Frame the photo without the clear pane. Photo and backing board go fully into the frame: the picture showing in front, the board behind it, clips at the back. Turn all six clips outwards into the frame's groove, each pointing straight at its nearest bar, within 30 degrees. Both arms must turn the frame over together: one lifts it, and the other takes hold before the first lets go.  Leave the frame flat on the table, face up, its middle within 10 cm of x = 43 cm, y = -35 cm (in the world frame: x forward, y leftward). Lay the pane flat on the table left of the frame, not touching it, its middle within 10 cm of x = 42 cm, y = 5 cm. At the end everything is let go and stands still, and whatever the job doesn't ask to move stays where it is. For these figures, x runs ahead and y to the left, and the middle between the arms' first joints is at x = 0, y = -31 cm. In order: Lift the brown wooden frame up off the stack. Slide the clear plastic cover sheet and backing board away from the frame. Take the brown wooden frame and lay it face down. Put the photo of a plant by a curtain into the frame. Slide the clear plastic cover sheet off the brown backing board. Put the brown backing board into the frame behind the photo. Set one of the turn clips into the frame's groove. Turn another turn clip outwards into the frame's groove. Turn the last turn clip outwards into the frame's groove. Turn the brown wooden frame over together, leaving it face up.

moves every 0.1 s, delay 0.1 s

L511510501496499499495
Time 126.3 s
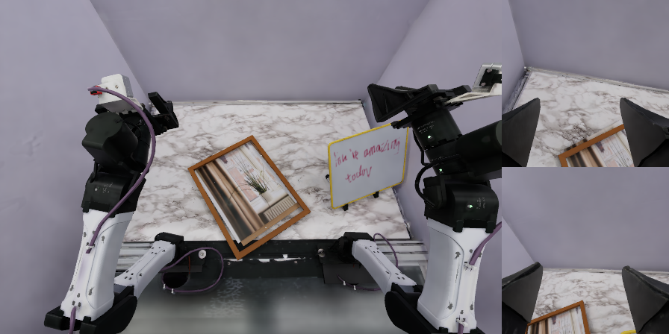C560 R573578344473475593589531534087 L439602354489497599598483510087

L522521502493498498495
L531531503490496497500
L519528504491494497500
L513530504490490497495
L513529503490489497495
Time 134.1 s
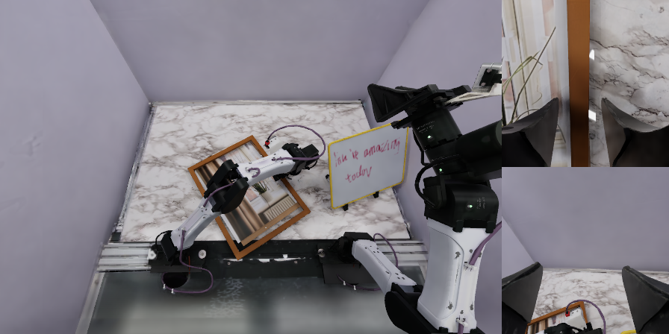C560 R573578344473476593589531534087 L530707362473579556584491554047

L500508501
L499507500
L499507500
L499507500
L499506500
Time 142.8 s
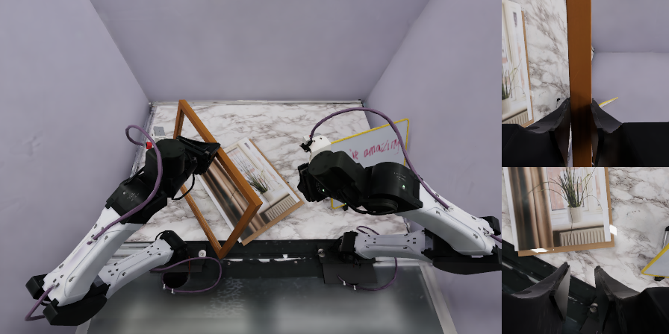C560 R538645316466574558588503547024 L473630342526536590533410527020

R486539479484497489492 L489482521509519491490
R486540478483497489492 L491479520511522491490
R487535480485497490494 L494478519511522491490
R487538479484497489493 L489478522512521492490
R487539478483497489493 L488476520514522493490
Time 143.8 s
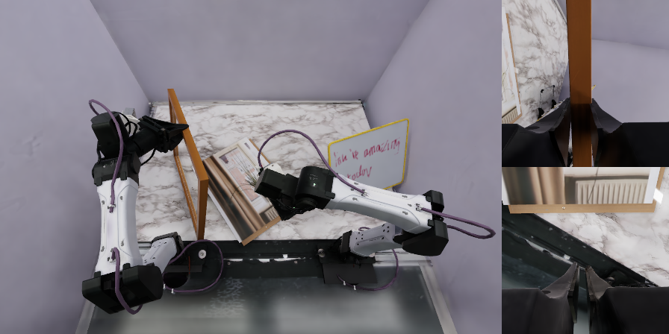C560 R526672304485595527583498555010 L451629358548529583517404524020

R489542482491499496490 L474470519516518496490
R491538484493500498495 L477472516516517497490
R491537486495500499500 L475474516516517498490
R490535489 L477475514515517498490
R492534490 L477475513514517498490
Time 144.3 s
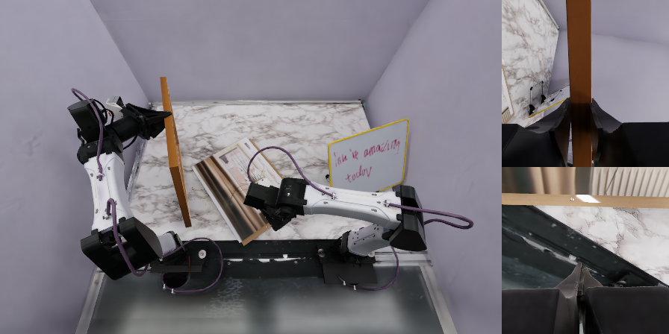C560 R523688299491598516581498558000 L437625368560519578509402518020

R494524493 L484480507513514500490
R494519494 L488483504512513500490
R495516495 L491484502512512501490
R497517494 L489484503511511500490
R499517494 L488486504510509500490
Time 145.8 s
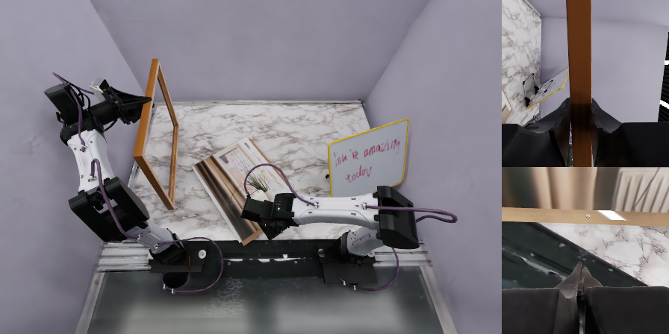C560 R520701296488598516581500558000 L425620376570509571505400508020

R504503497 L499495496505505501490
R503502498 L499496497505504501490
R502501499 L499496499504503501490
R503500500 L500497499503502501490
R503500500
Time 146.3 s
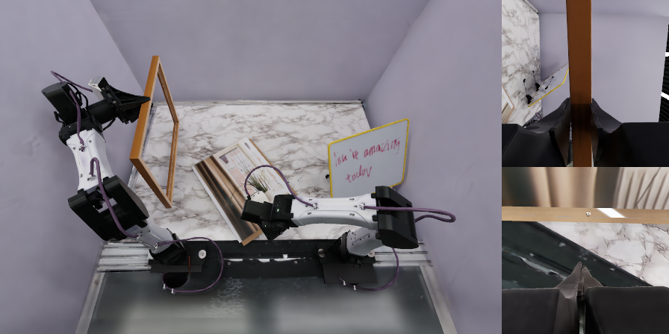C560 R520702295490598516582500557000 L425619374573506568506400503020

R502500500
R502500500
hold
hold
hold
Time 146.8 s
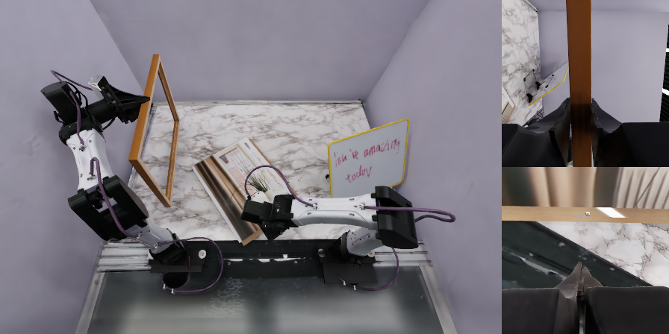C560 R521702295490598516582499557000 L425619374574506567506400502020

hold
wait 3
R497510502
R495518502
R493522502
R490521503
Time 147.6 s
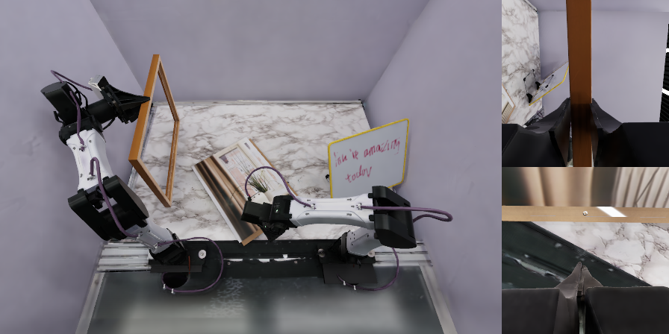C560 R522706294494599515582497557000 L425619374574506567506400502020

R487516504502501504500
R486514504502501505500
R488512504502501504500
R489511504501500504500
R490510503501500503500
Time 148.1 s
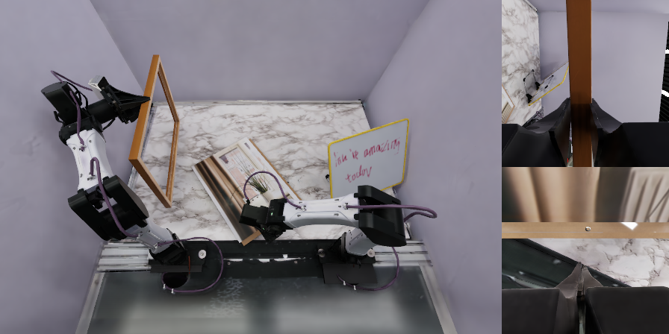C560 R521712295493599515582497557000 L425619374574506567505400503020

R491510503501500503500
R492510503501500503500
R493508503501500503500
R494505503501500503500
R494504503501500503500
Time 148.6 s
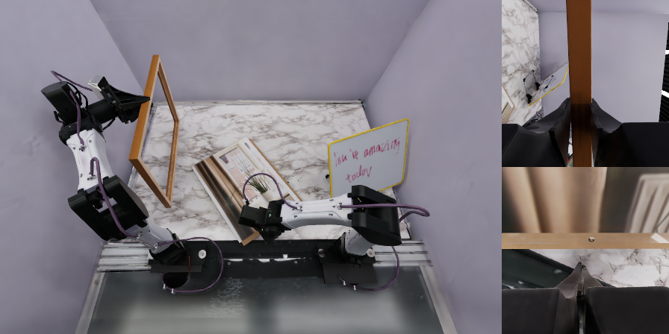C560 R520714295493599515582497557000 L425619375573506568505400503020

R494504503501500503500
R494504503501500503500
R494504503501500503500
R494504503501500503500
R493504503501500503500
R493504503501500503500
R494504503501500503500
R494504503501500503500
R493504503501500503500
R493504503501500503500
R493504503501500503500
R489501509501500503500
R484498515501501503500
R478498518501502503500
R472498520501503503500
R469498522502505504500
R469498522502505504500
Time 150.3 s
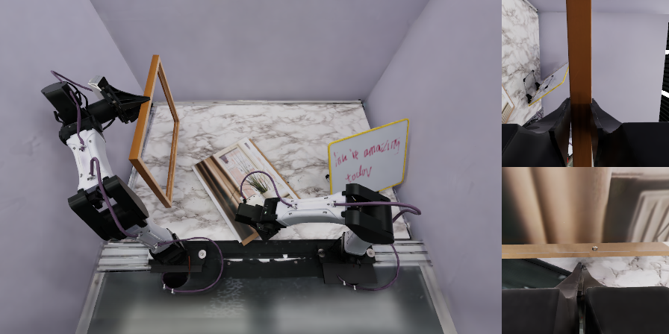C560 R516714297495599514583496555000 L425619375573506568505400503020

R467498523502507505500
R465498525502508505500
R462498528503510505500
R462498530503511505500
R463498531503511505500
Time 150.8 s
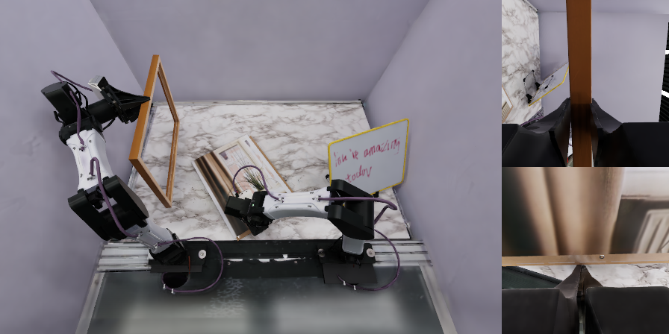C560 R507714302496599514586496550000 L425619375573506568505400503020

R465498532503511505500
R466498533503511504500
R467498533503511504500
R468498534504511503500
R470498534503512503500
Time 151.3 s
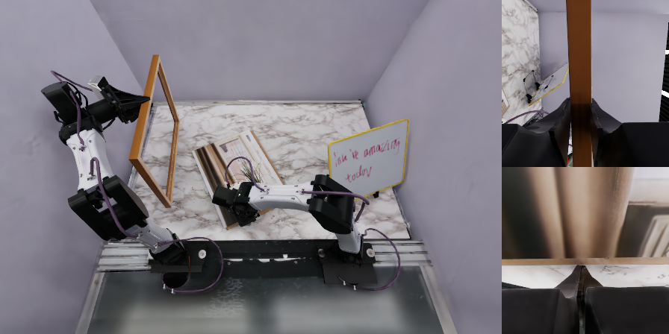C560 R498714309496599515591497542000 L425619375573506568505400503020

R472498535503512502500
R473498535503512502500
R475498535503511502500
R476498535503511502500
R484496526503509501500
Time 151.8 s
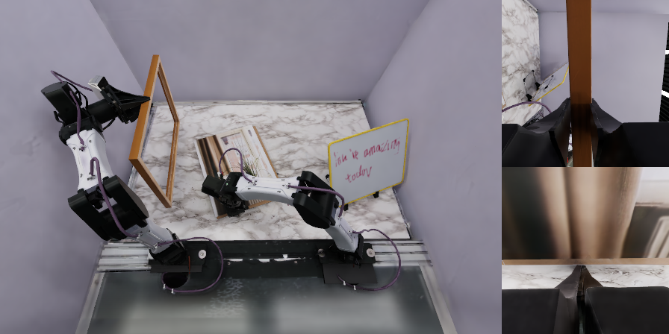C560 R487714318497599516595498531000 L425619375573506568505400503020

R492493518503507501500
R509479512503505501500
R519465511503503501500
R527463522504503502500
R532462534505503504500
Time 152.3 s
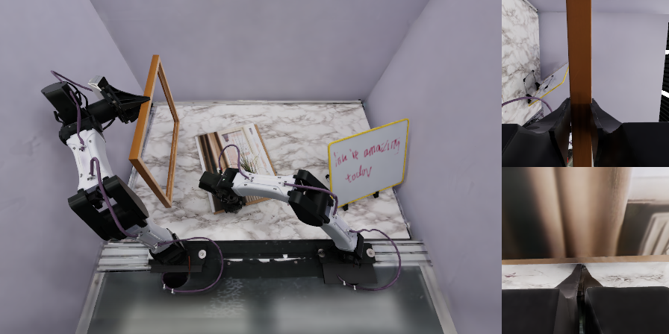C560 R489712320500599516596495527000 L425619375573506568505400503020

R531467543507502505500
R530476547507501504500
R526482547508499504500
R523484547509498505500
R514484537508497506500
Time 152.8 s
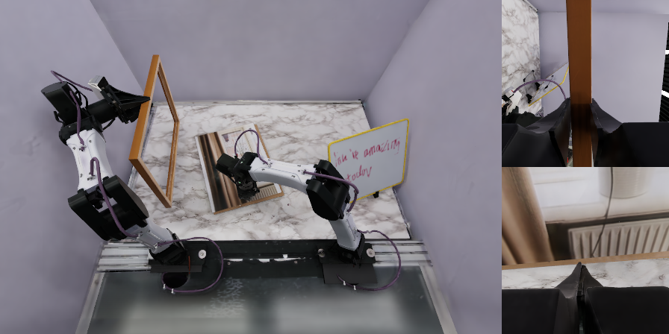C560 R502708334501598519598494521000 L425619375573506568505400503020

R514481539509497506500
R514480541509497507500
R519481546510497506500
R516482539509498506500
R516481541509498506500
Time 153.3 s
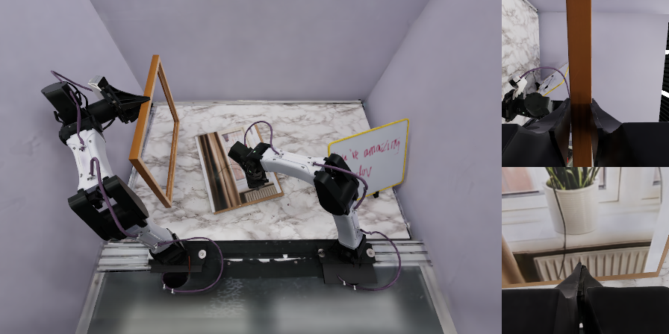C560 R510707346500597523598495520000 L425619375573506568505400503020

R516481541510497506500
R520480546510498506500
R515481539509498506500
R516480541510498506500
R516480541510497506500
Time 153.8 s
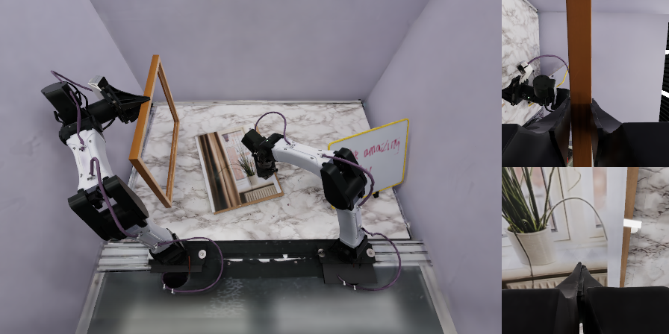C560 R519707357499596527598496519000 L425619375573506568505400503020

R518480544510497506500
R514480538510497506500
R513480536509498506500
R507480531509497506500
R506480530508497506500
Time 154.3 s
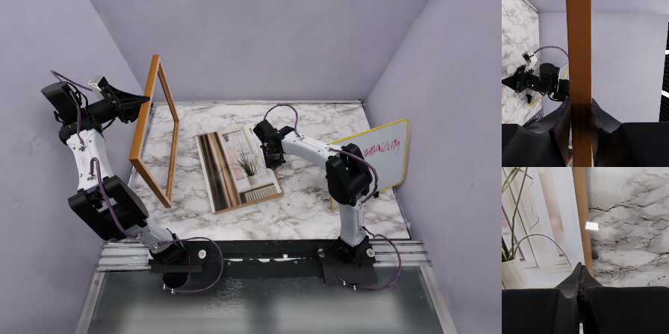C560 R526706367499595531598495519000 L425619375573506568505400503020

R504480528508497506500
R504480528508498506500
R501480526508498506500
R498480525508497507500
R497480525508497507500
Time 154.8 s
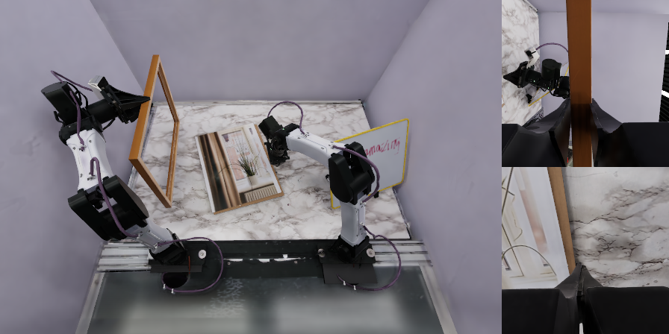C560 R530706371499595532598495519000 L425619375573506568505400503020

R498480526508498507500
R498480526508498506500
R496480524508498506500
R494480522508498506500
R493481520508498506500
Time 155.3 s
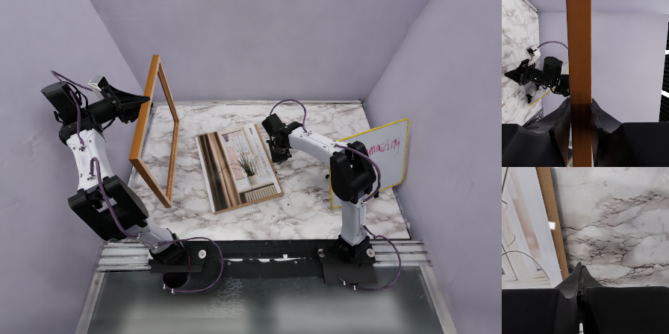C560 R532706373498594533598495519000 L425619375573506568505400503020

R493482519507498506500
R493481519507498506500
R493481519507498506500
R494483517507499506500
R495487512505499504500
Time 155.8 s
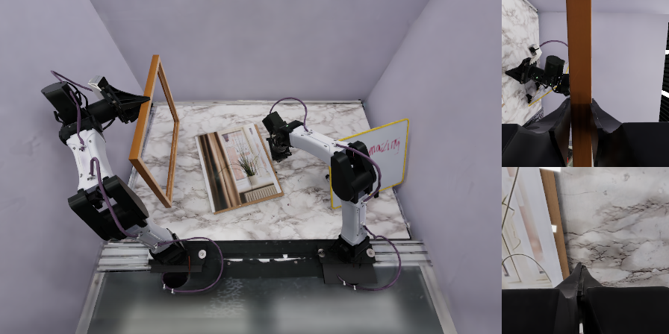C560 R531704376495593536598497520000 L425619375573506568505400503020

R497491506503499503500
R498492502
R498493501
R500495500
R500497500
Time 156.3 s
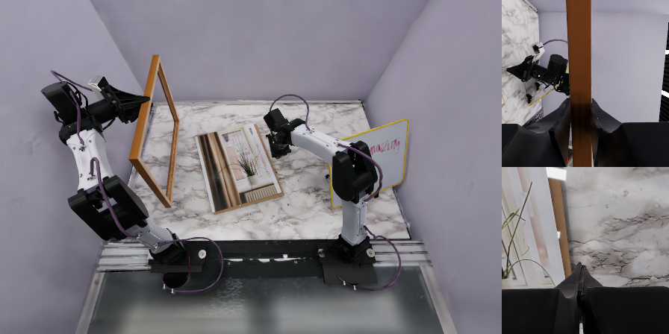C560 R530702378492592539598499521000 L425619375573506568505400503020

hold
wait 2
R505512496500501499500
R509521493
R511524491
R514528489498502498500
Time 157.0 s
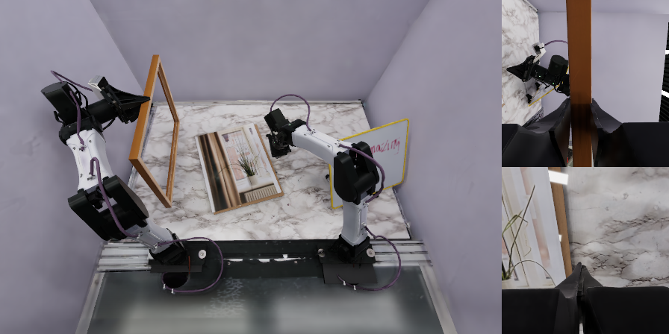C560 R530704377492591540598500521000 L425619375573506568505400503020

R511526492499502498500
R509523493
R509521492
R509518493
R508513494
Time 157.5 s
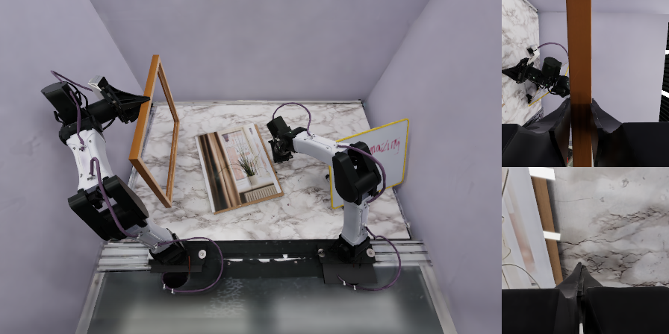C560 R532709376492592539598500520000 L425619375573506568505400503020

R507513495
R506515494
R506518493498501498500
R507519493497501498500
R507517493497501497500
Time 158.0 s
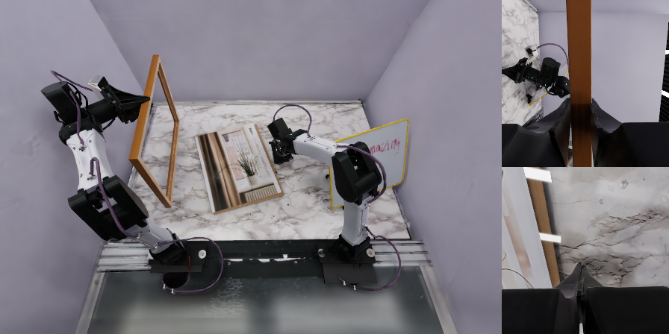C560 R533711376491591541598500520000 L425619375573506568505400503020

R507517492497501497500
R507517491496501497500
R507517490496501497500
R507517490496501497500
R507517490496501497500
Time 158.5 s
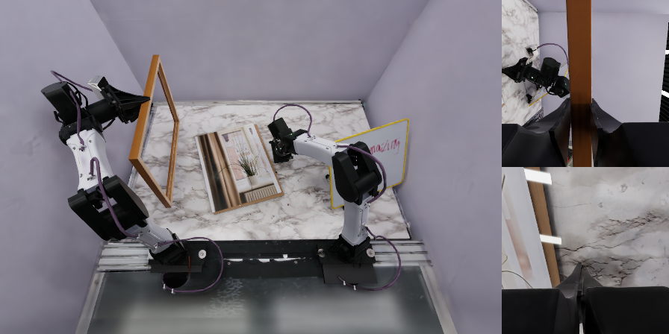C560 R533711377491590542598501519000 L425619375573506568505400503020

R507516491496501497500
R505512494497501498500
R503508497
R502507498
R502506499
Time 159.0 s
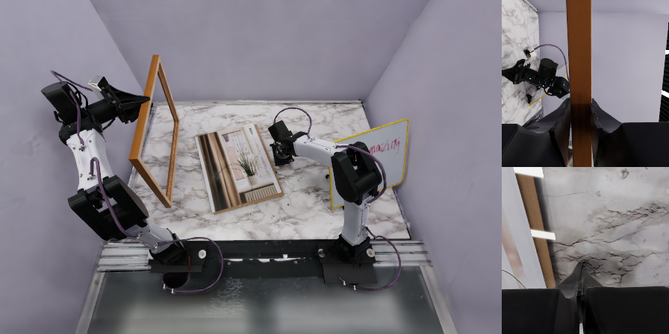C560 R534713374493592539598500519000 L425619375573506568505400503020

R502505499
R501504500
R501504500
R501504500
R501504500
R501504500
R501504499
R501504499
R501504499
R501504499
R502504500
R493503497
R485501495
R480501492
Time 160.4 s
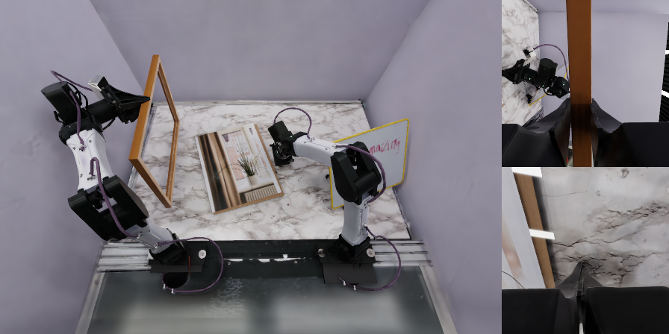C560 R534714374493592539598500518000 L425619375573506568505400503020

R477501491
R474501487
R473501484
R472501481497498501500
R472501480497498502500
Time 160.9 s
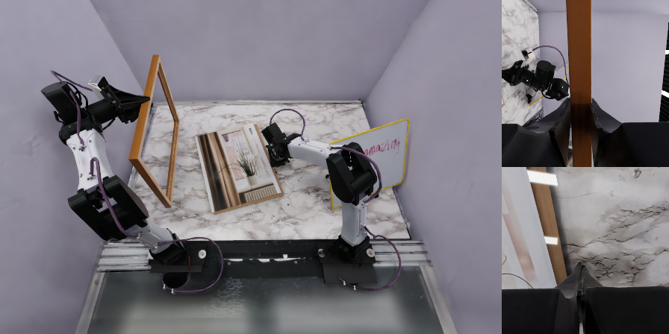C560 R530714374497590542599496516000 L425619375573506568505400503020

R471501479496498502500
R470501478496498502500
R481495483496498505514
R493488487496498508506
R498487491497499516507
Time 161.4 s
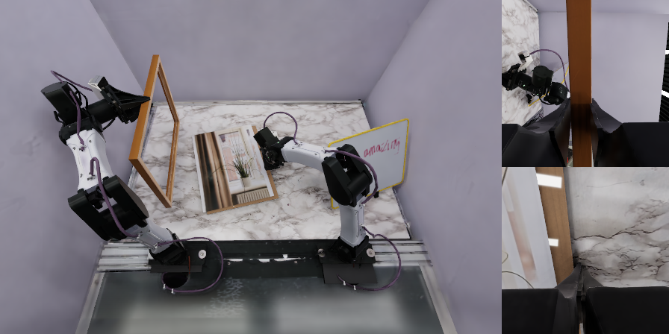C560 R524714370497590543599495516009 L425619375573506568505400503020

R497486493498500523500
R497484495500501528505
R494482499502501531500
R491480502504500533506
R490479504505500533500
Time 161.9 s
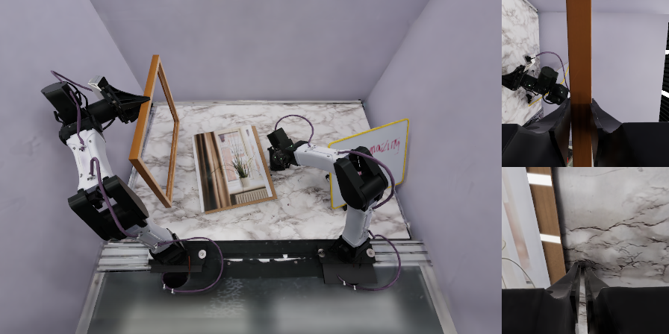C560 R526713369474586543597523512008 L425619375573506568505400503020

R489477506506500533507
R488476507507500533505
R488475509508501533507
R489474510508501534500
R488474508508499526500
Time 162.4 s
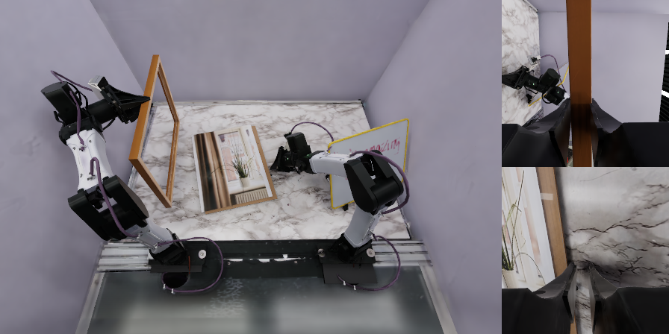C560 R526712370449571548583555507017 L425619375573506568505400503020

R488476506507498517500
R487477505506497510500
R487478504506496508500
R489481502505496506500
R489482501504496506500
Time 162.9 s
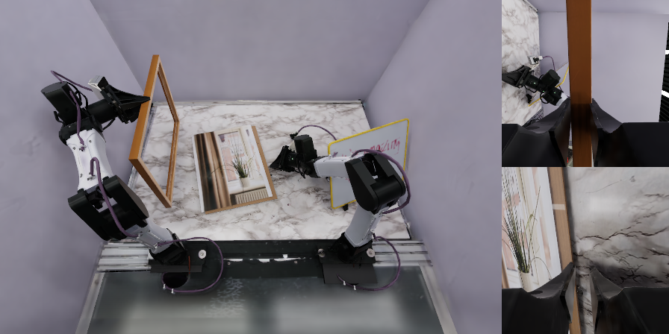C560 R526710372443564551577563507018 L425619375573506568505400503020

R491484500503496504500
R493487500503497503500
R496488501503498502500
R498489502503499501500
R499492503
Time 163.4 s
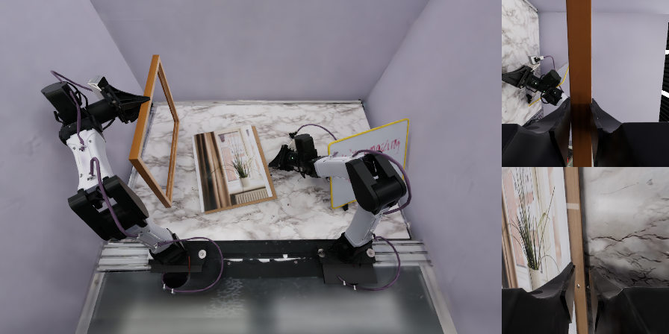C560 R524708371439561551575566510018 L425619375573506568505400503020

R500497502
hold
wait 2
R501504505507504500500
R503508508513508500500
R502516508514508500500
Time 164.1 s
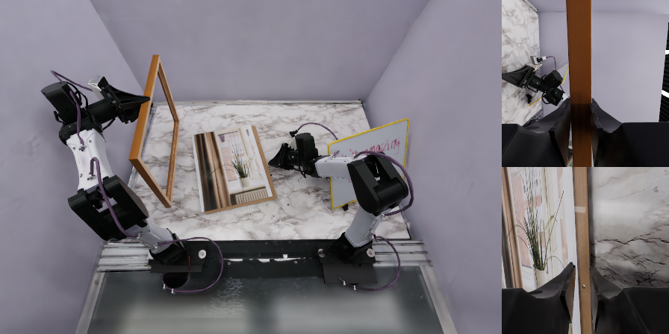C560 R524706373439558554574566513018 L425619375573506568505400503020

R500522504510507499500
R498519505507506499500
R497517503503505499500
R496515499500504499500
R497515497499503499500
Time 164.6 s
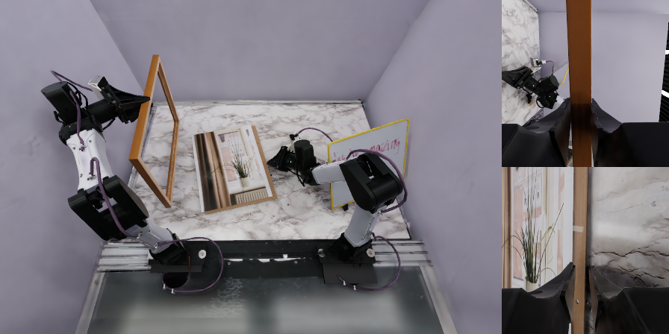C560 R523708374441550563574565518018 L425619375573506568505400503020

R496517496497503498500
R496518495497503498500
R497518495496503498500
R496517495496503498500
R495517496496503498500
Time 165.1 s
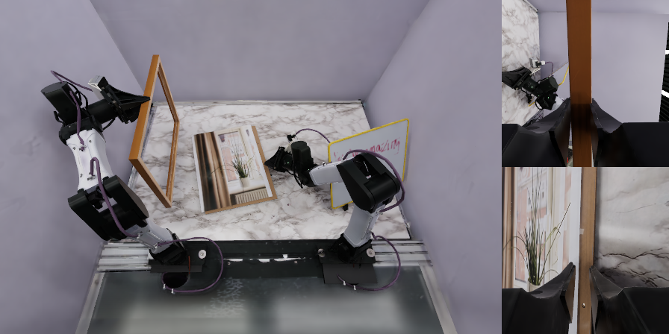C560 R520708374441549564574564519018 L425619375573506568505400503020

R496516497497503498500
R498516498497503499500
R500514500497503499500
R501514500497503499500
R502513500497503499500
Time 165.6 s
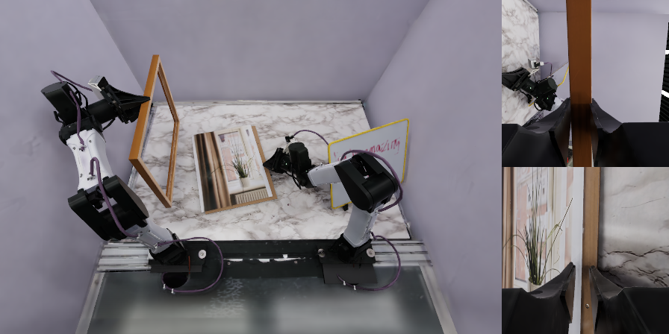C560 R518709373441550563574564519018 L425619375573506568505400503020

R502513500497503498500
R502513499497503498500
R502513498497502497500
R503513497497501497500
R504513496496501497500
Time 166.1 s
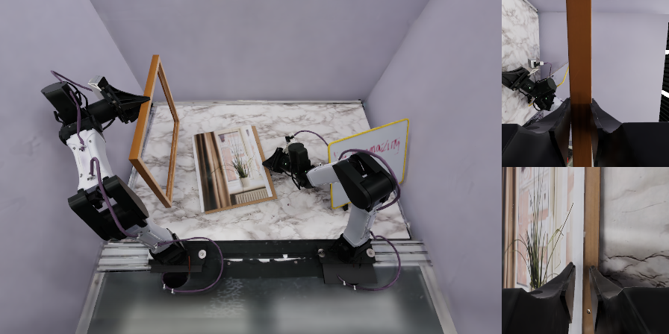C560 R518709374441548565573566518018 L425619375573506568505400503020

R504512495496500497500
R505512495496500496500
R504512495496500496500
R504512495496500496500
R505512495496500497482
R505512495496500497482
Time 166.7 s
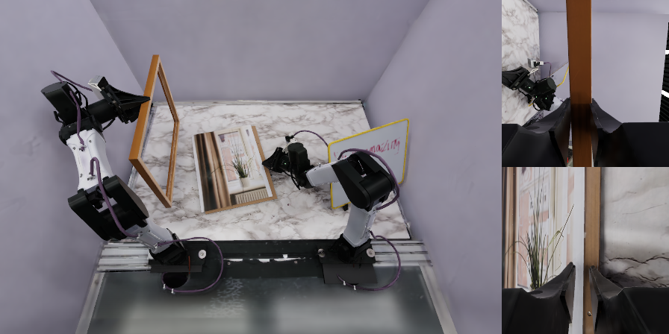C560 R518709374442548566574565517011 L425619375573506568505400503020

R503510494497499497489
R501506494
R502505494
R501505494
R501505495
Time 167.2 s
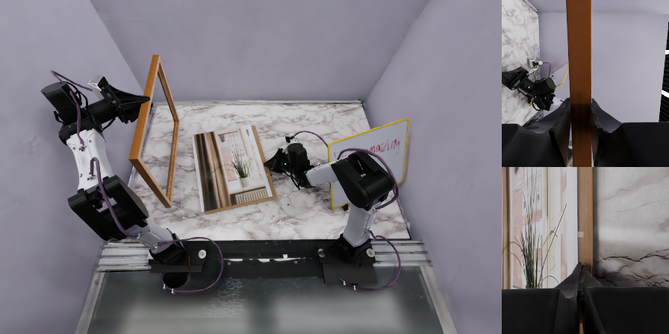C560 R518710374443549566574565516000 L425619375573506568505400503020

R501504495
R501504495
R501504495
R501504495
R501504496
R501504495
R501504495
R501504496
R501504496
R501504495
R501504495
R501504495
R509499497498499499514
R517494499498499499510
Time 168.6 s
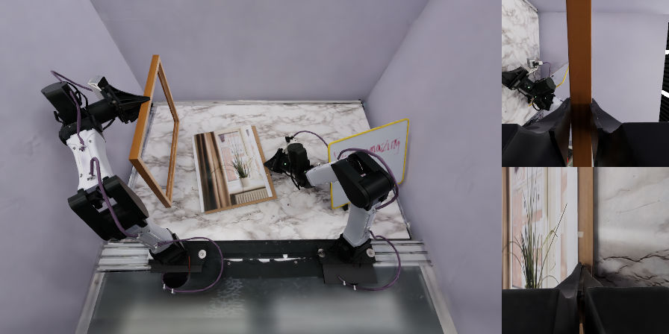C560 R518710374443549566575565516000 L425619375573506568505400503020

R525490501498499499518
R532488503498500498509
R527488503500501499508
R515483505503501502500
R505482505505501503500
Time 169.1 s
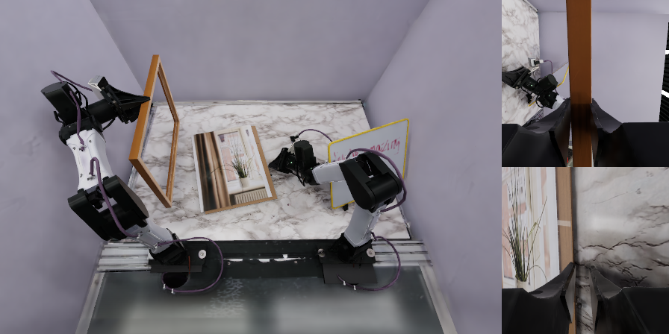C560 R525711373444556561577563513018 L425619375573506568505400503020

R502482506506501503500
R502482506506501503500
R502482506506501503500
R502482507506501503500
R500482508506501504500
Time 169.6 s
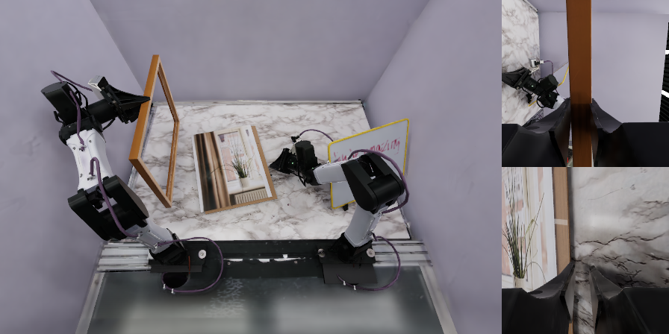C560 R527711372444557560577562513018 L425619375573506568505400503020

R498483509506501504500
R496483510506501504500
R495483509506500504500
R495484509506500504500
R495486509505500503500
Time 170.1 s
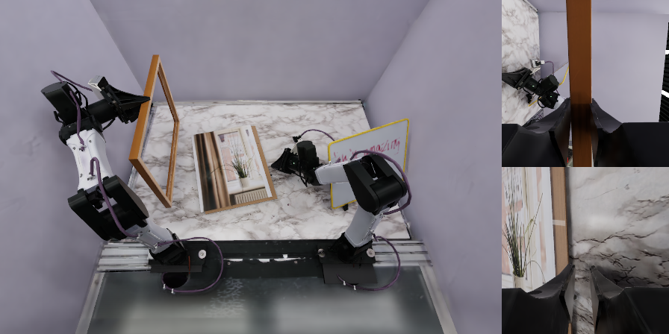C560 R528710372444556561577562513018 L425619375573506568505400503020

R496489507504500503500
R497493505
R497495504
R498497503
R498498502
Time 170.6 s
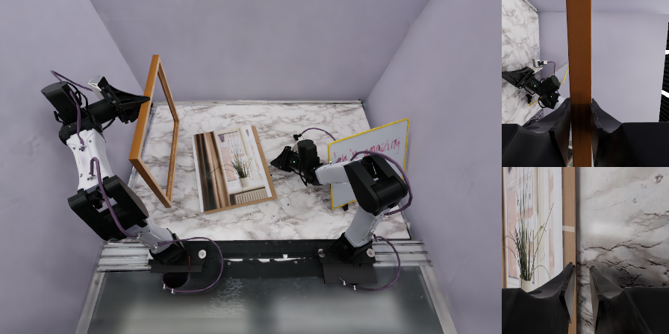C560 R527708374443552564576563516018 L425619375573506568505400503020

R498498501
R498499501
R498499501
R498499501
hold
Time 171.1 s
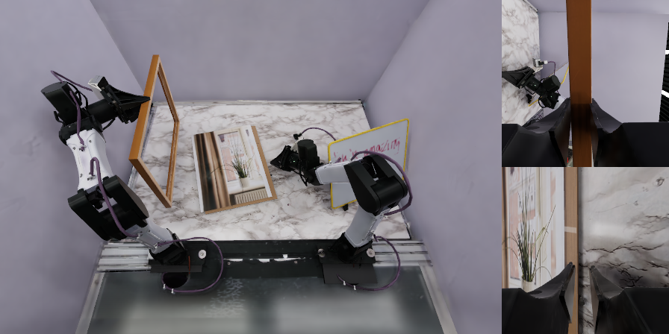C560 R526707375443551564575564516018 L425619375573506568505400503020

hold
R500502498
R500502499
R501502499
R497507497
R493511494498500499500
R492516494
R493521495
R491521495
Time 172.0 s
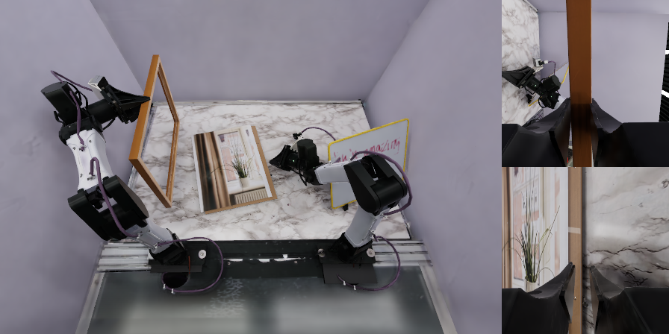C560 R525707374442551564574565516018 L425619375573506568505400503020

R491519495
R493513496
R493511497
R494511497
R494511497
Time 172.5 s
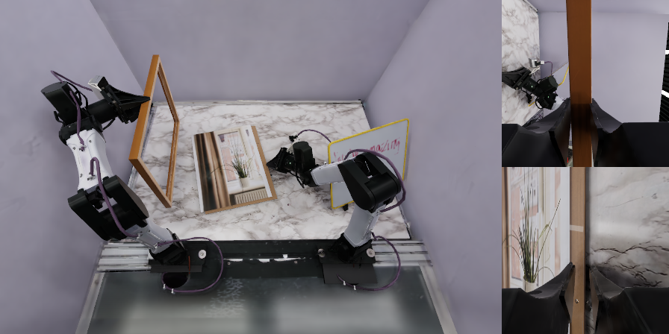C560 R522709373441551563574565516018 L425619375573506568505400503020

R493511497
R492511498
R493511499
R495510499
R497510498
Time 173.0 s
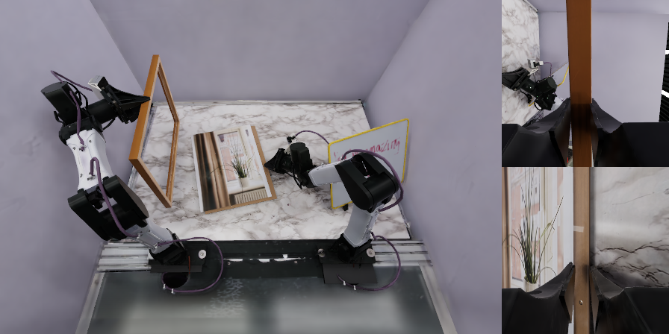C560 R520710373442551563574565516018 L425619375573506568505400503020

R498510498
R497510498
R498510498
R498510498
R500510497
